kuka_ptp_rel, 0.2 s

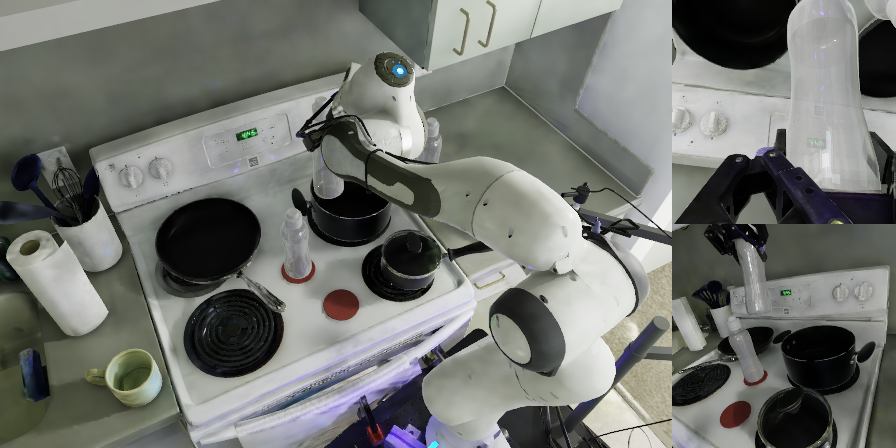R joints -8 -26 2 -128 7 138 -10, 555 -49 364, 56 0 -83, 2 100 2, 65. Camera -173 477 1147, 51 -39 -76, -61 -79 0

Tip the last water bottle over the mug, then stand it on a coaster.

PTP_REL {A1 1.57, A2 -1.58, A3 0.83, A4 0.58, A5 0.33, A6 -2.90, A7 -0.72}
GRIP(25.4)
